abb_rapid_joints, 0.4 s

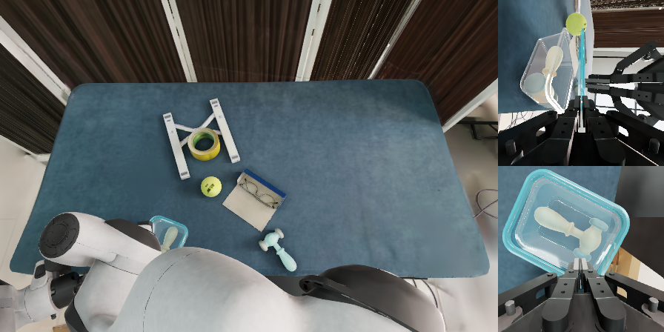R joints 42 22 21 -119 -13 138 108, 274 271 118, 2 -1 -100, -99 -15 -2, 1. L joints 17 26 43 -154 -59 83 48, 236 315 105, 42 -89 -20, 10 -17 98, 2. Camera 208 -24 870, 39 1 -92, 2 -100 0
T_ROB_R: MoveAbsJ [42.1,21.6,21.0,-118.5,-13.2,138.0,107.8], vmax, fine, tool0;
T_ROB_R: g_MoveTo 1.3;
T_ROB_L: MoveAbsJ [17.0,25.5,43.3,-154.1,-59.2,83.3,47.7], vmax, fine, tool0;
T_ROB_L: g_MoveTo 2.4;

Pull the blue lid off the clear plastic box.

T_ROB_R: MoveAbsJ [41.9,20.7,21.4,-119.1,-11.0,137.8,105.7], vmax, fine, tool0;
T_ROB_R: g_MoveTo 0.0;
T_ROB_L: MoveAbsJ [16.2,23.9,43.9,-155.2,-60.6,87.3,47.1], vmax, fine, tool0;
T_ROB_L: g_MoveTo 0.0;
